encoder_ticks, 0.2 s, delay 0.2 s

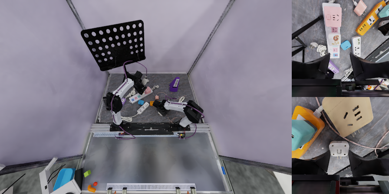R joints 53 91 47 -50 20 101, 159 -131 21, 22 -24 -94, -74 -68 0, 64. L joints -28 108 100 -64 13 25, 345 99 165, 16 -35 -92, -82 -56 7, 69. Camera -151 35 941, 48 0 -88, 0 -100 -1
2645,3080,2586,1479,2270,3201,64,1733,3278,3188,1324,2193,2336,69

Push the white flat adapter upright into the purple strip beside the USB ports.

2649,3036,2656,1344,2280,3204,51,1736,3172,3103,1245,2271,2303,52
